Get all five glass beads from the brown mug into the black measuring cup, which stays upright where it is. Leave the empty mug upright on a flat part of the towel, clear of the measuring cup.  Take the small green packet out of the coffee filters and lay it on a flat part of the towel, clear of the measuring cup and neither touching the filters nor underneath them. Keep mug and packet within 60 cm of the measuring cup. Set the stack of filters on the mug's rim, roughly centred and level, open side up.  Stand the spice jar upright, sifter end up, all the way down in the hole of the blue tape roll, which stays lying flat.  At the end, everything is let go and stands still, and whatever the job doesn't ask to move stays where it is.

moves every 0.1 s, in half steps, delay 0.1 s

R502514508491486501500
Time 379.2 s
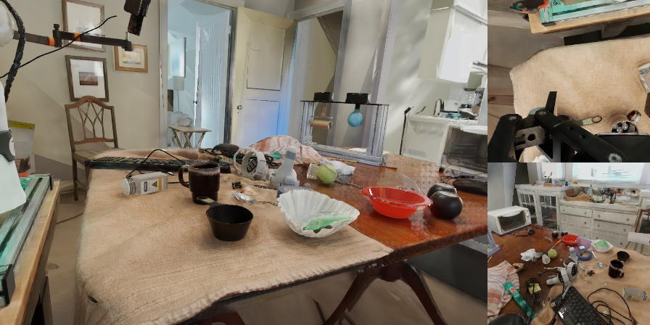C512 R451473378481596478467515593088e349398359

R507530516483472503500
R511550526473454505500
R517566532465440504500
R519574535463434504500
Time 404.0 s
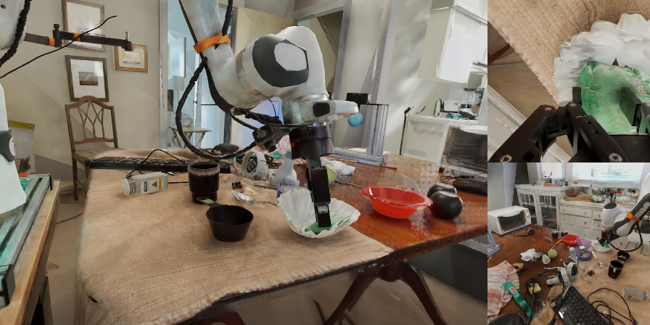C512 R540551369518594471519525595045e441414376

R512510493499496494500
R510512494
R510512494
R510512494
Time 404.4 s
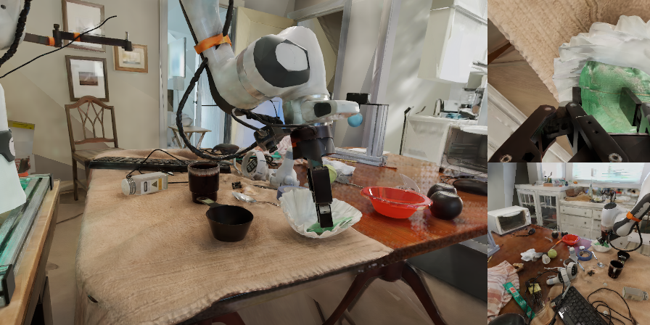C512 R541551369519594471519526595045e441415376

R506512494
R504510495
R501510497
R499510498
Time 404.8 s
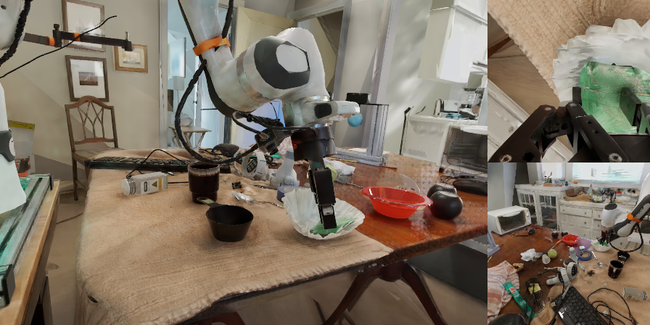C512 R542551368521593471518525595045e442415376

R497508499
R497508499
R497508499
R497508499
R497508499
R497508499
R497508499
R497508499
R497508499
R497508499501500502460
R497508499501500502460
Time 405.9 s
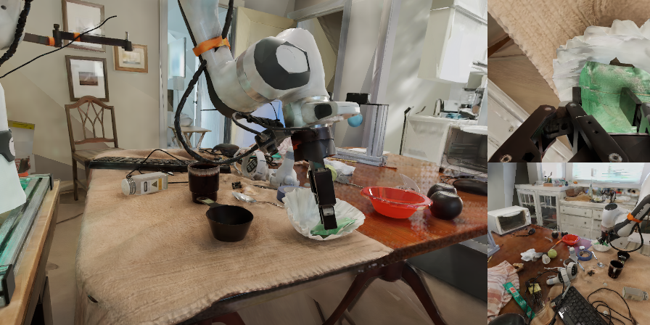C512 R542552368522593471518525595044e442415376

R496508498499502503460
R490512499500500504467
R487516501500500504475
R483518503500500504477
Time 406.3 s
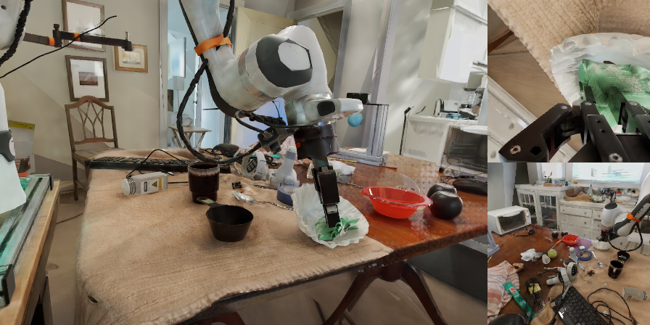C512 R544550368523593471518525595022e442415376

R481520504501500506479
R480522505501500506481
R478524506500500507488
R485512506
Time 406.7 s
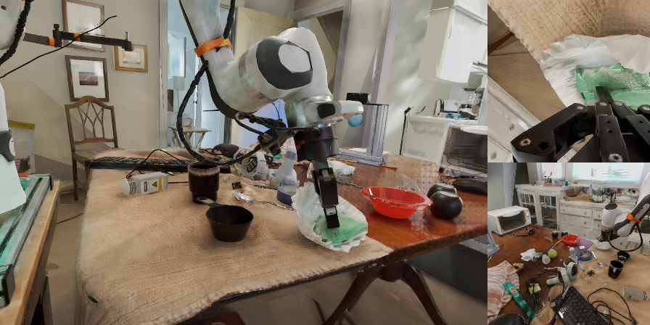C512 R544551367522593471518525595000e442416376

R487506505
R487506505
R487506505
R487506505
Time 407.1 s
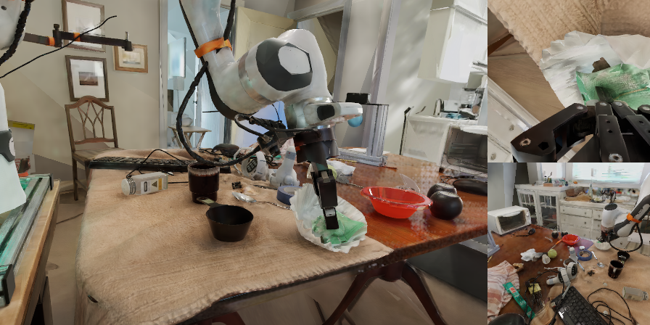C512 R544552367522593471518525595000e442416376

R487506505
R487506505
R485494506
R485484506
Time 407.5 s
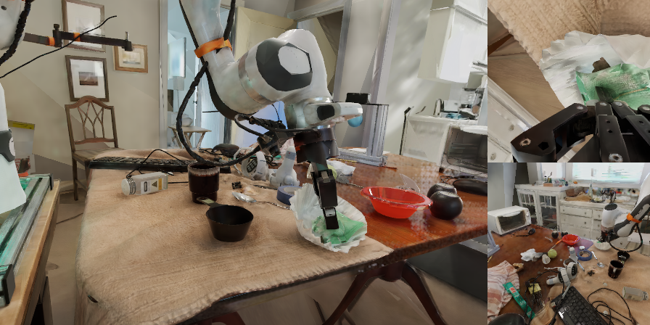C512 R544552367522593471518525595000e442416376

R484466507
R485448509
R484410507
R484374505
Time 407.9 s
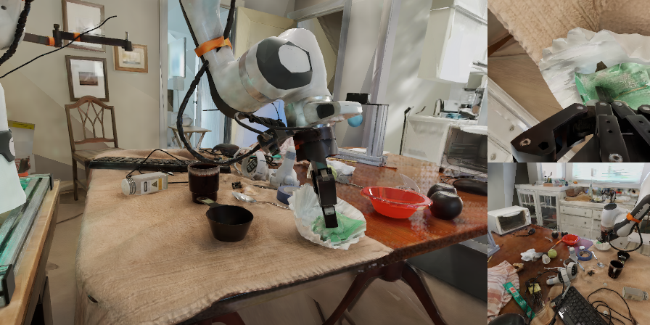C512 R543551368521593471518526595000e441415376

R486364499
R484366496
R478402494
R475434494
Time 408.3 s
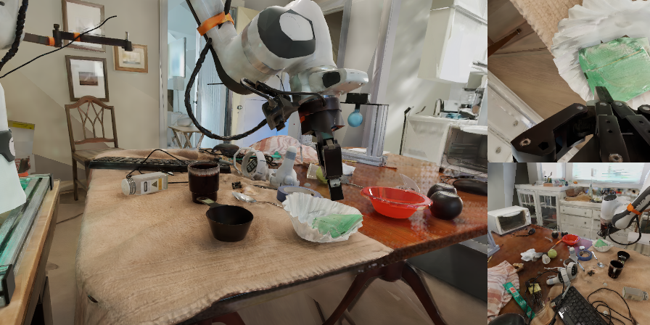C512 R545537369521593470519526595000e436410376

R475460494
R478470494
R481470495
R486468497
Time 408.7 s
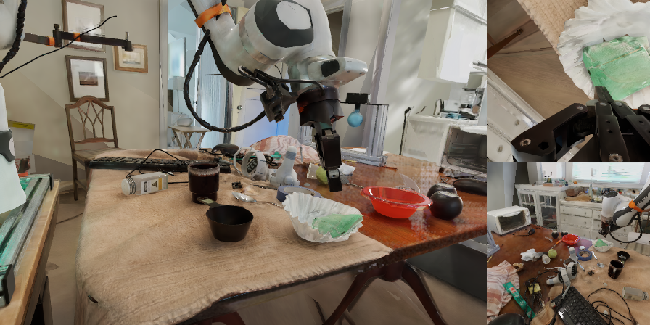C512 R543535369521593470519526595000e434408375

R488468495
R489474497
R490484499
R494496501
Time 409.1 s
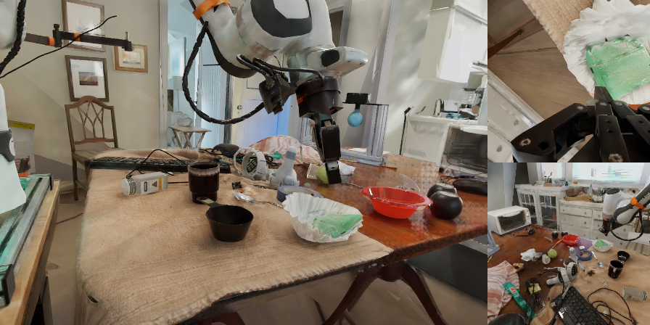C512 R542531368521593471518526595000e431406374

R498504501
R503506501
R504506500
R507504500
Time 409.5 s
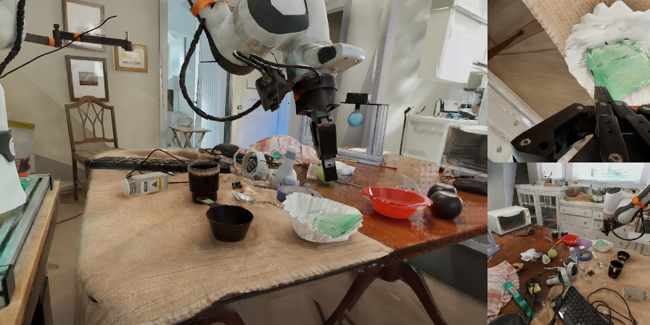C512 R541530368520593471518526595000e430405374

R507504500
R507504500
R507504500
R507504500
R507504500
R508512502499486498540
R510520506495472499540
R511530507492454498540
R509540507488440495540
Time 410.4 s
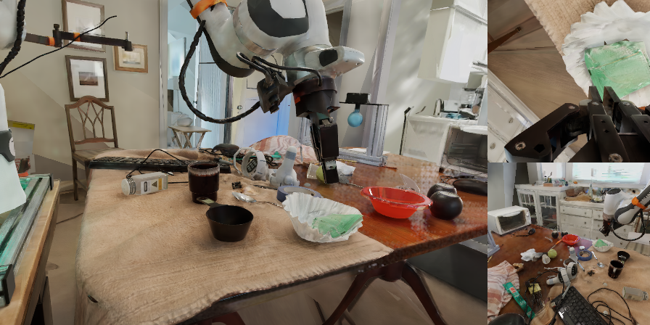C512 R541532369522593471511527596016e431405374

R506544506488432495540
R501546506486430497532
R500538504489440497523
R499528505491448496514
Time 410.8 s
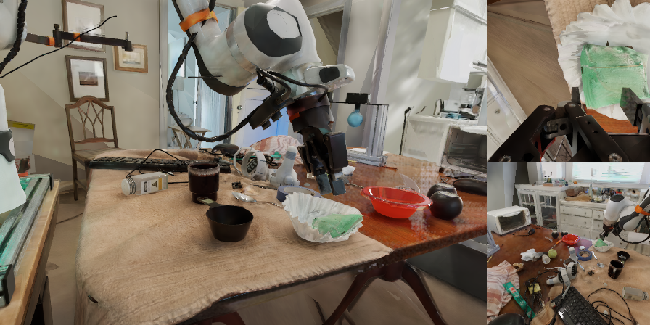C512 R543538371532591474481533593051e434408373

R498516504493466497506
R497506502496480498500
R497500502499488498500
R497496502499492498500
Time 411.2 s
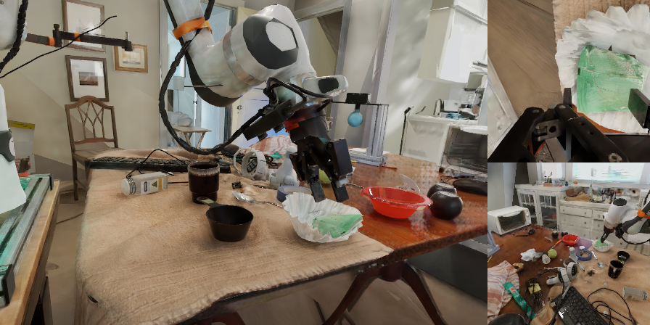C512 R543541371536590477467535588062e435409373

R497496502499494498500
R496496500499494498500
R496498500
R495498499
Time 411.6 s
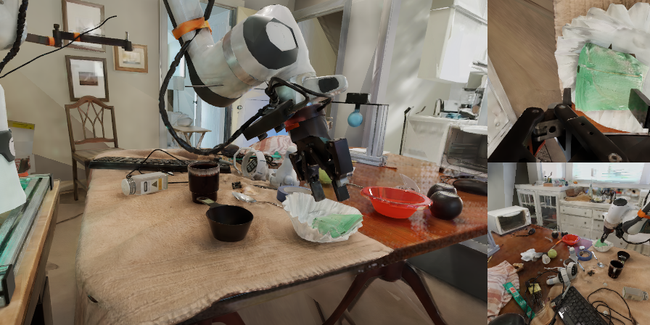C512 R544541371537590477465536587062e435409373

R495498499
R496496500
R498496501
R498494501
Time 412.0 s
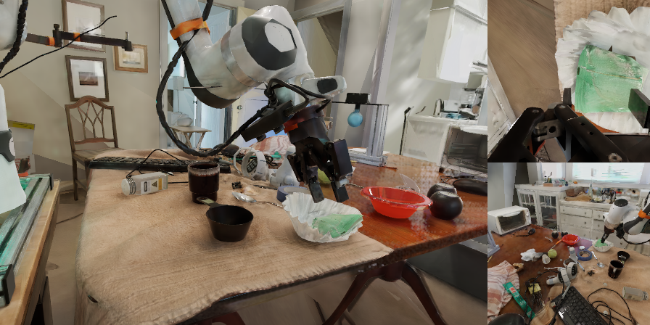C512 R543542371537590478464536586062e435409373

R498494501
R511522491502500499484
R521550481503498498484
R526562477504498500487
R530570480
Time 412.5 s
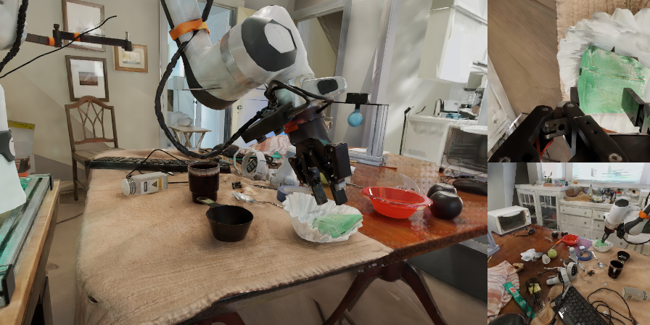C512 R543543370538590479464536586048e436410372

R535560488
R538548494
R535534496
R530524496
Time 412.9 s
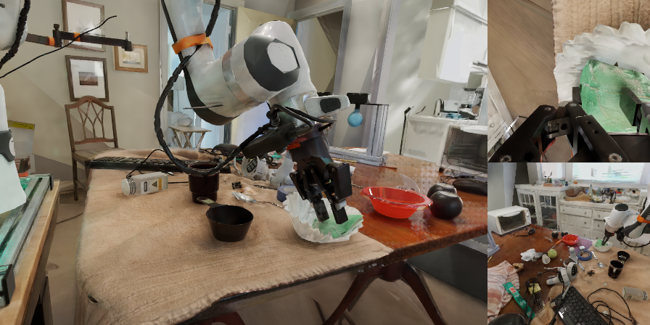C512 R544549368537591480463534586046e440414372

R526518496
R524516497
R520516498
R513514499
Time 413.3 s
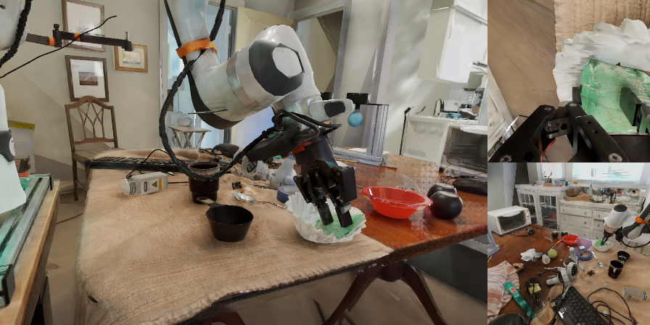C512 R547550368538590480463535586046e442415372

R506512499
R500510500
R498510501
R497508502
